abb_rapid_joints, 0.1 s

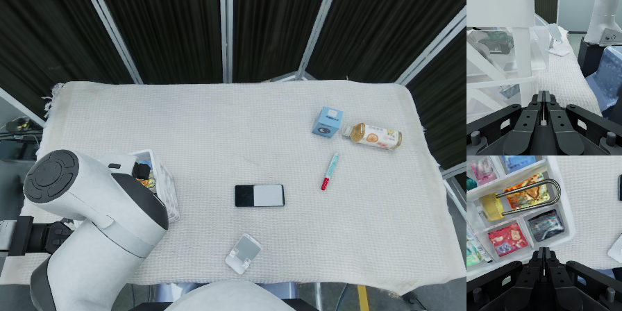R joints 31 3 20 -125 -1 128 14, 338 173 231, 1 0 -100, -12 -99 0, 1. L joints 9 30 39 -135 -51 83 131, 296 347 99, 2 -94 -34, -100 -2 1, 1. Camera 243 -39 851, 36 -1 -93, -2 -100 1
T_ROB_R: MoveAbsJ [31.4,2.8,19.8,-124.8,-1.2,127.7,14.0], vmax, fine, tool0;
T_ROB_R: g_MoveTo 1.3;
T_ROB_L: MoveAbsJ [8.6,30.3,38.8,-134.7,-50.5,82.6,131.0], vmax, fine, tool0;
T_ROB_L: g_MoveTo 1.4;

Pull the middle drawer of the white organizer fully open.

T_ROB_R: MoveAbsJ [31.3,3.2,19.8,-125.4,-1.3,128.3,14.0], vmax, fine, tool0;
T_ROB_R: g_MoveTo 0.2;
T_ROB_L: MoveAbsJ [8.7,30.2,38.4,-134.6,-50.9,82.6,130.6], vmax, fine, tool0;
T_ROB_L: g_MoveTo 0.0;
